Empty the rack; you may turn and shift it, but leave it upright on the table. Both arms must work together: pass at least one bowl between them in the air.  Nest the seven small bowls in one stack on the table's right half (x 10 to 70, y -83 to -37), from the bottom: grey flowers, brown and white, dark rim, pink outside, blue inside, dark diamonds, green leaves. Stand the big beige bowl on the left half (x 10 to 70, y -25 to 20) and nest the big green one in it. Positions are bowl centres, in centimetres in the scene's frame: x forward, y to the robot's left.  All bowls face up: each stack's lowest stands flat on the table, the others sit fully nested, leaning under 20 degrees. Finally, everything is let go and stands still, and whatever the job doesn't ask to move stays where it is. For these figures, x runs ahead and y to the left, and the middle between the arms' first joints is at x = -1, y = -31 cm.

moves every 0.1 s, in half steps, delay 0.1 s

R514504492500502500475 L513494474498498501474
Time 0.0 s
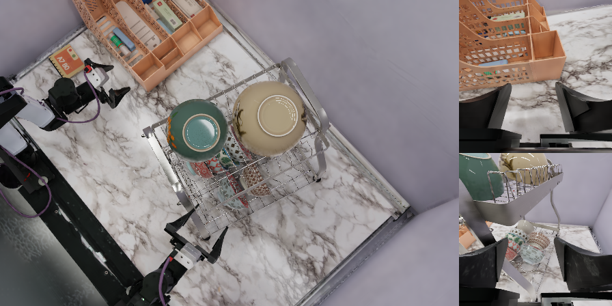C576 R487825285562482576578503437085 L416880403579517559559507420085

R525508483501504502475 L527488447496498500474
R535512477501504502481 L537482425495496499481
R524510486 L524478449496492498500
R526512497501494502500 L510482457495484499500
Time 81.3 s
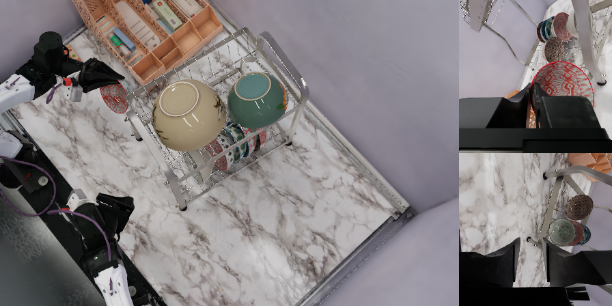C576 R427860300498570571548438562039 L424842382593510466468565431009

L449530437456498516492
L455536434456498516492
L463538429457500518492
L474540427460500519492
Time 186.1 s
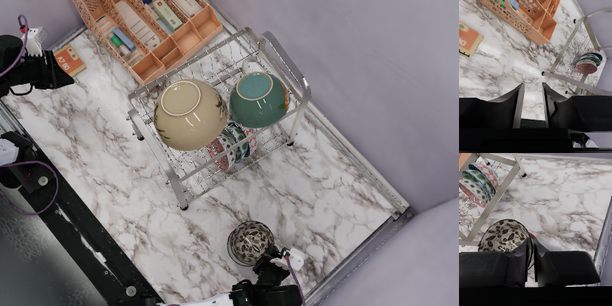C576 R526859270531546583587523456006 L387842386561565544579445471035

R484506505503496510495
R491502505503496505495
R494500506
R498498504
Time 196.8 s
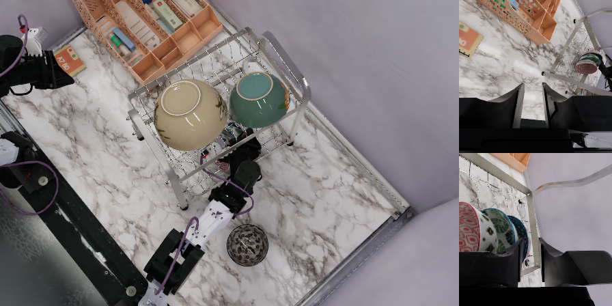C576 R510863352492522597559423522025 L387842386561565544579445471035

R497518518493500504500
R495518512491500505500
R493518508491500505500
R493518508491500505500
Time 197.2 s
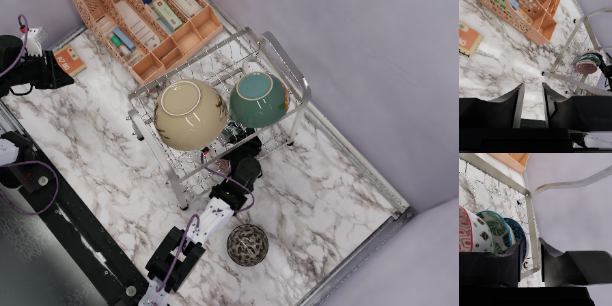C576 R510863354492522597559422522025 L387842386561565544579445471035

R493518508491500505500
R493518508491500505500
R494518506493498504500
R492518502493498504500
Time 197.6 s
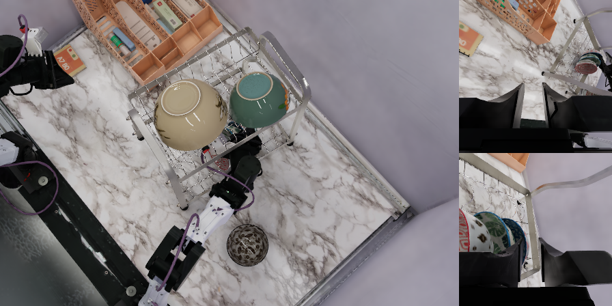C576 R510863355493523597560423522025 L387842386561565544579445471035

R493516500496498505500
R493516500
R492516498
R493514500
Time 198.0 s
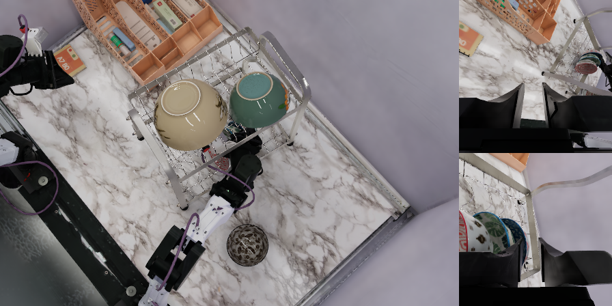C576 R511864355493523597560423523025 L387842386561565544579445471035

R493514500
R493514500
R493514500
R493514500
R492514498
R492514498
R492512498
R492514498
R494514497
R495512499
R495510499
R495510499
R495510499
R495510499
R495510499
R495510499
R493510500
R495510499
R495510499
R493510500497498502475
R493510500497498502475
R496506498498500501485
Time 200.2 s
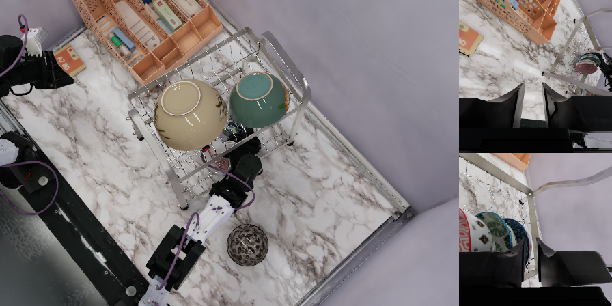C576 R510865355492524597561424524011 L387842386561565544579445471035

R502494496502500499494
R502496496502500499494
R502498496500500500494
R501498495501500497494
R501500495502500496494
R500500496506502490494
R500502496508502486494
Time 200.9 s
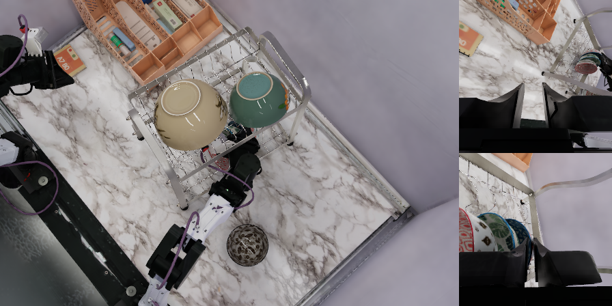C576 R509866355492524597560424524007 L387842386561565544579445471035

R500500496510502481494
R498502497510504481495
R498502497509504479495
R496502498507504480495
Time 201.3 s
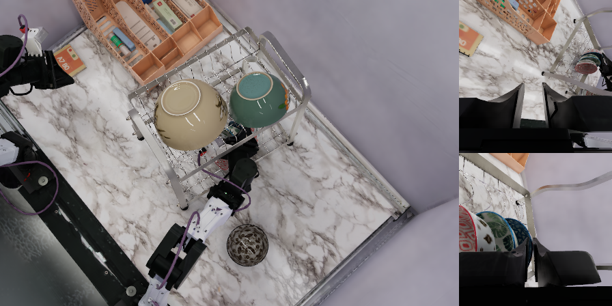C576 R510865355494518598554418519006 L387842386561565544579445471035

R496502500505502481495
R494502501504502479495
R492502502506502478495
R492502502507502475495
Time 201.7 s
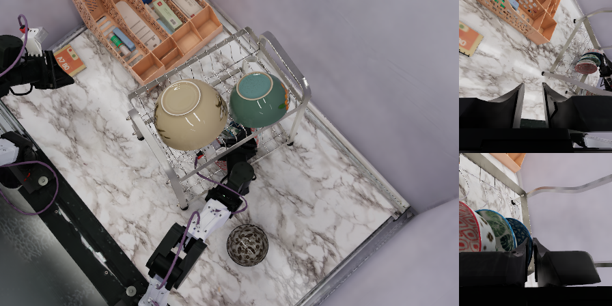C576 R510864354496515599547413515006 L387842386561565544579445471035

R492502502507502475495
R490502503507500475495
R489502504507500475496
R489502504507500475496
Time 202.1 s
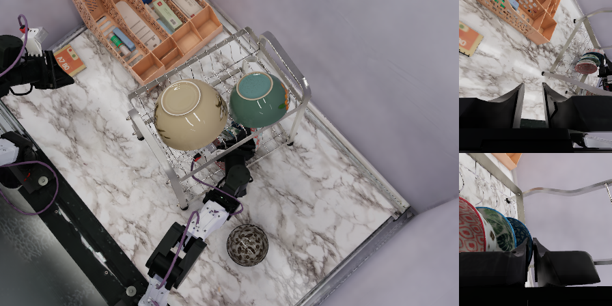C576 R510863354498511599538408511005 L387842386561565544579445471035

R487500505508500477496
R487498505509498476496
R488496507509498476496
R485496506508498477496
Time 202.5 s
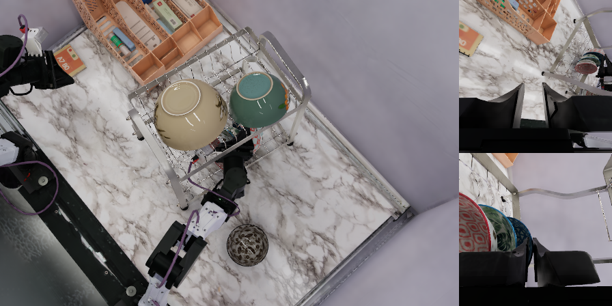C576 R509862354499507600529405507005 L387842386561565544579445471035

R488494507507498480496
R491490508504498484496
R493486508505498488496
R494482510506498490496
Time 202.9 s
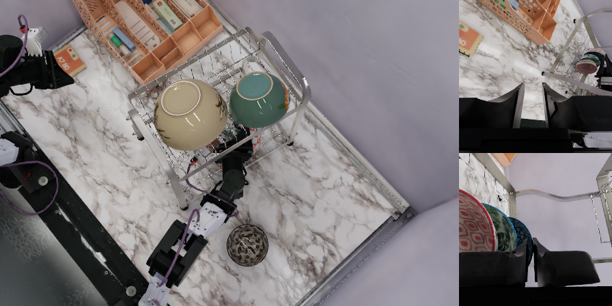C576 R509862354500505600523403505005 L387842386561565544579445471035

R497478511507498492496
R500474512508498491496
R500468512508498491496
R503464512510498490496
R503464512508498491496
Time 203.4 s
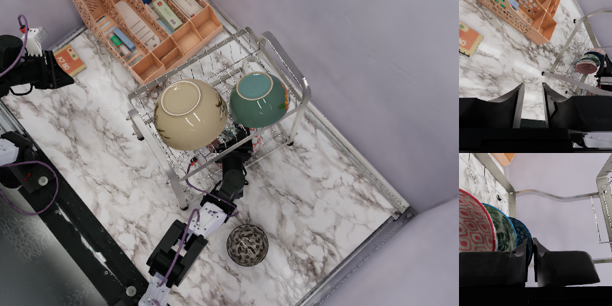C576 R509862354499505600522403505005 L387842386561565544579445471035

R501464513508498491496
R501464513508498491496
R503464512508498491496
R503464512508498491496
R501464513508498491496
R502464511510500490496
R502466508510500490496
R503468505508500491496
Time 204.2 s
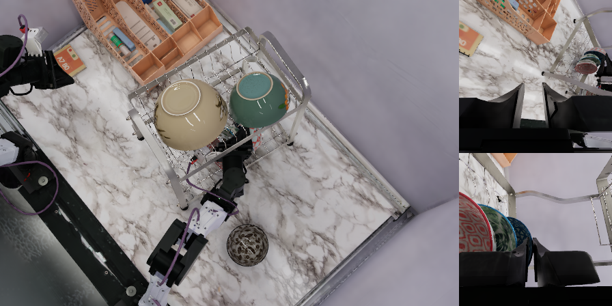C576 R509861355499505600521402505005 L387842386561565544579445471035

R504468502509500492496
R505470501508502493496
R507472500508502493496
R508472498509502495496
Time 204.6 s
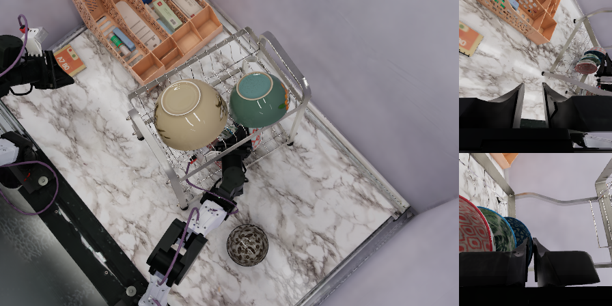C576 R508861355498505600520402505005 L387842386561565544579445471035

R508474498509502495496
R508474498507502496496
R511474498509504495496
R511476498507504496496
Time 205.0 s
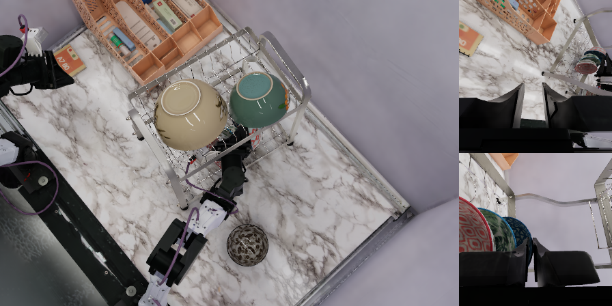C576 R508861356497505600520402505005 L387842386561565544579445471035

R511476498507504496496
R510480497505504497496
R510486497
R508490498
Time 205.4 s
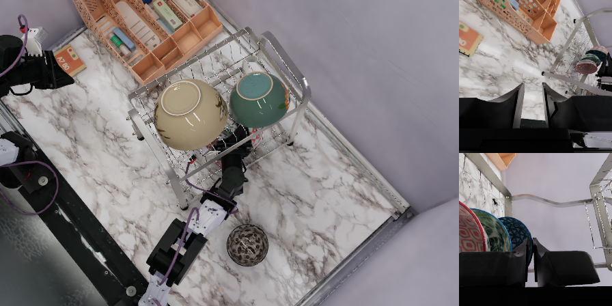C576 R508859356497502600518402503005 L387842386561565544579445471035

R507494496
R505494497
R505496497
R503496498
R502496499
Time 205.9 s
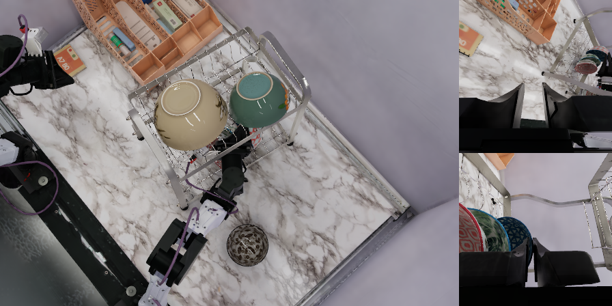C576 R508859356497502600518402502005 L387842386561565544579445471035

R500496500
R500496500
R499496498
R499496498
R499496498
R499496498
hold
R499496498
hold
R505474501
R511452503499500503496
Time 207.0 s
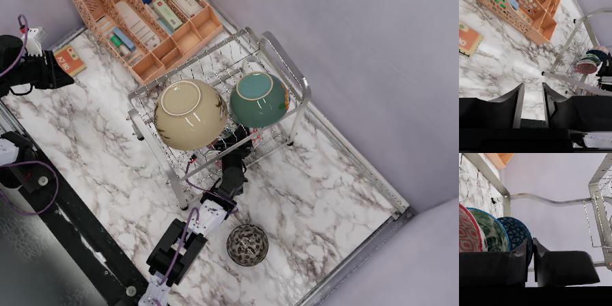C576 R508858356498502600518402502005 L387842386561565544579445471035

R528442496502504508496
R544440488507506512496
R564466467507512524496
R579496452504514535496
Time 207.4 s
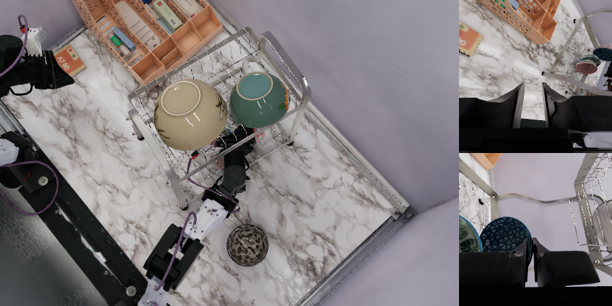C576 R512848356500498600520402498005 L387842386561565544579445471035

R557514460500510532496
R549510453501510534496
R539504447502508538496
R531502450501506534496
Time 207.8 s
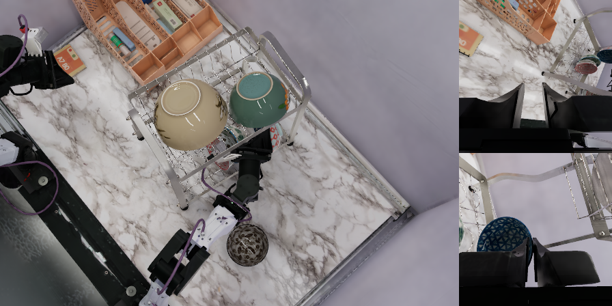C576 R523848348509497600534406494005 L387842386561565544579445471035

R528506433500508539496
R527518419495510547496
R515532434493506543496
R507536429491506549496
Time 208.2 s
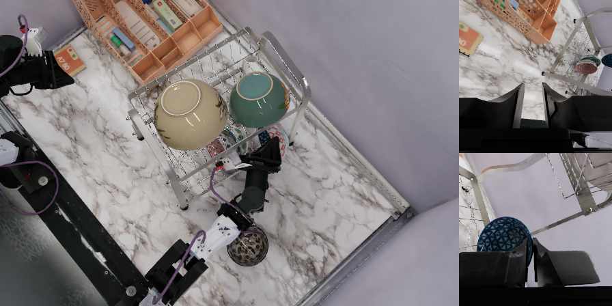C576 R529843339516495599546412488005 L387842386561565544579445471035

R501540426489506553496
R493550437489504548496
R493546428488506551496
R490544423489508553496
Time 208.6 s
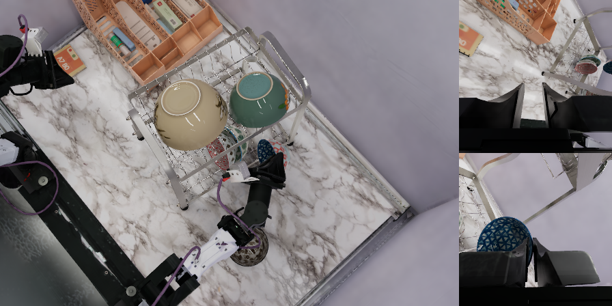C576 R531841328522498598559421485005 L387842386561565544579445471035

R485552430487506549496
R483546422488506551496
R479544420489506553496
R475550425487504554496
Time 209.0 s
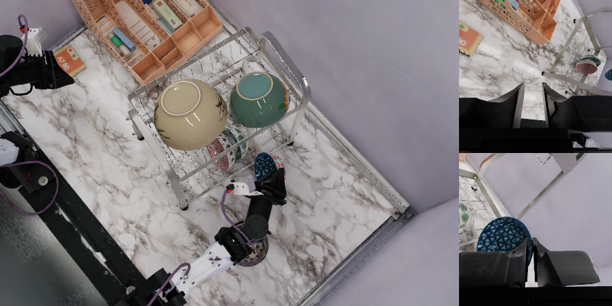C576 R531839317528503596570431482005 L387842386561565544579445471035

R469550419489504557496
R464550419489504560496
R460558424489502560496
R461564421487506565496
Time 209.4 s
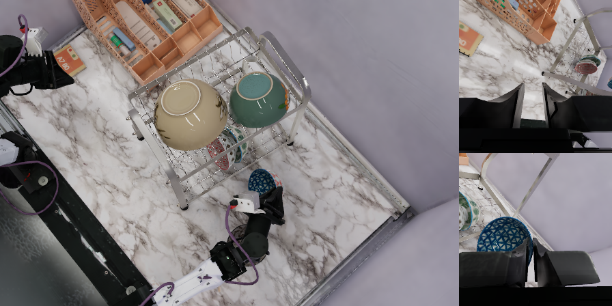C576 R529835304533508594579443478005 L387842386561565544579445471035

R462574418487508570496
R464590419487510577496
R468598421489512580496
R471604431490514582496
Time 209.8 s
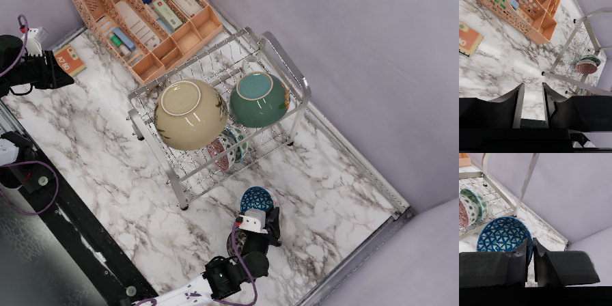C576 R527835291538517591587459471005 L387842386561565544579445471035

R473604437491514584496
R473596442492516581496
R475582445494516577496
R478562466497510559496
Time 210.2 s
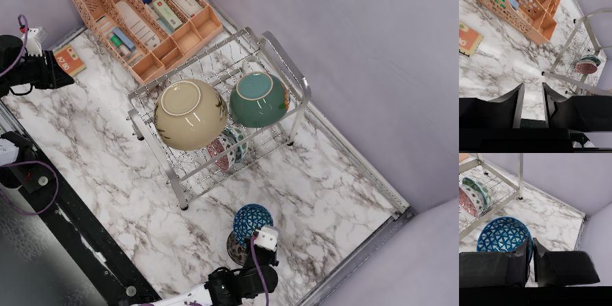C576 R526844280541532585591484462005 L387842386561565544579445471035

R480560470498510557496
R480564474500510556496
R483564471498512557496
R487560478499508549496
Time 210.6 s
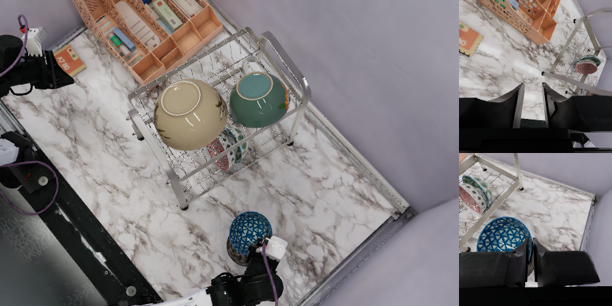C576 R525847274541540582590499455005 L387842386561565544579445471035

R485556483499506547496
R485554486500506544496
R485554483500506544496
R485552483501508541496
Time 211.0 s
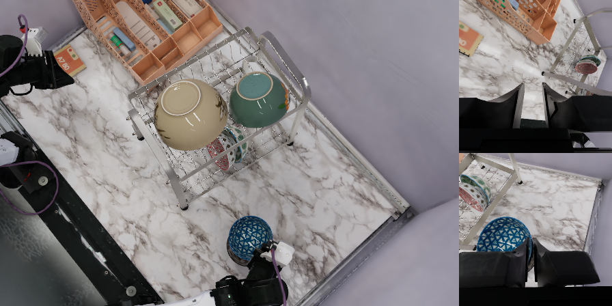C576 R525850271541545580587508451005 L387842386561565544579445471035

R485552483501508541496
R484552484501508541496
R484548488502504538496
R485546495501502534496
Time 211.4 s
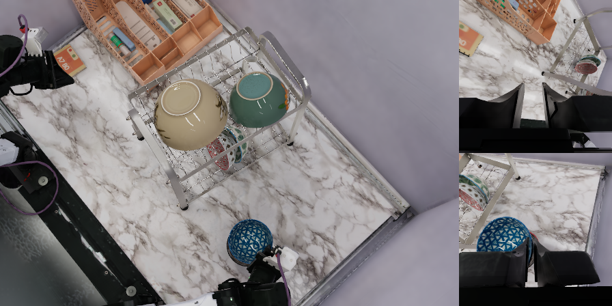C576 R525851269541548578584514447005 L387842386561565544579445471035

R486542499501500530496
R484540500502500527496
R485538502502500527496
R485536502503500526496
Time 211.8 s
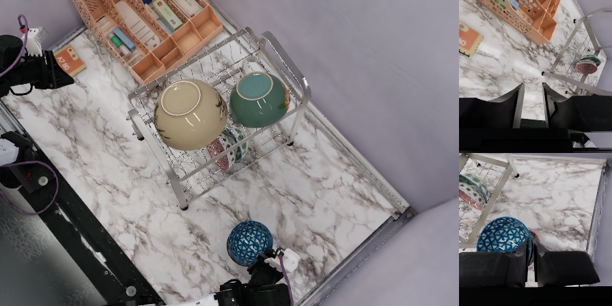C576 R525852268540550577583516446005 L387842386561565544579445471035

R485534502502498524496
R487522501503498517496
R489508502503498510496
R493496504
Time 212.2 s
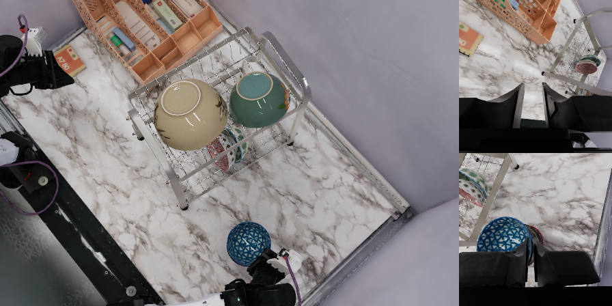C576 R524858267536554576580524445005 L387842386561565544579445471035

R497492506
R499492505
R499492505
R499496503
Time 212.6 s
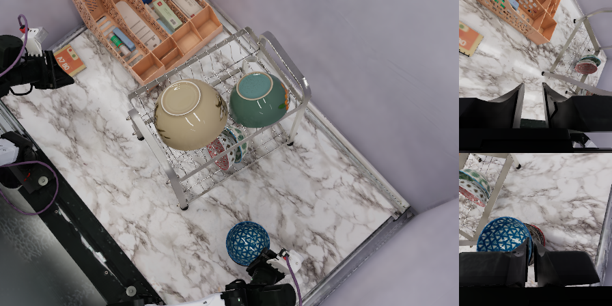C576 R523857268534554577580526446005 L387842386561565544579445471035

hold
hold
hold
R508518502498500489496
R516538504500500479496
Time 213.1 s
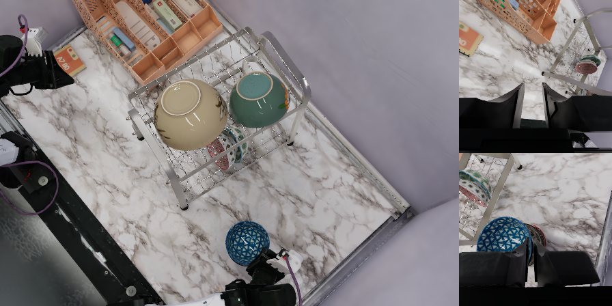C576 R523857268534553578580526447005 L387842386561565544579445471035

R512562505498500480496
R503580501497502488496
R502570499498502492496
R504562500497502495496
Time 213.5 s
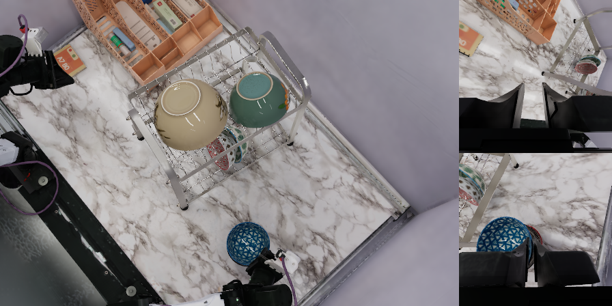C576 R524864268537550578582522447005 L387842386561565544579445471035

R503556501
R497552499
R495542499
R495534499
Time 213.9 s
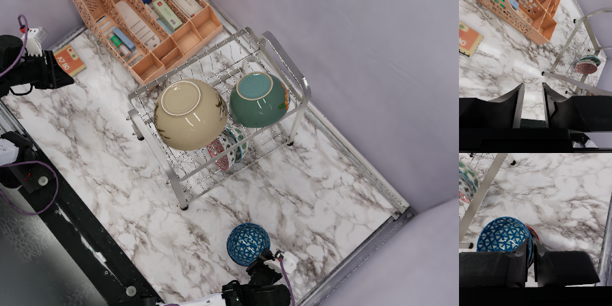C576 R524869268538549578582521447005 L387842386561565544579445471035

R497528499495502503516
R495528499496502505516
R493530500496502505514
R494530497494502506500
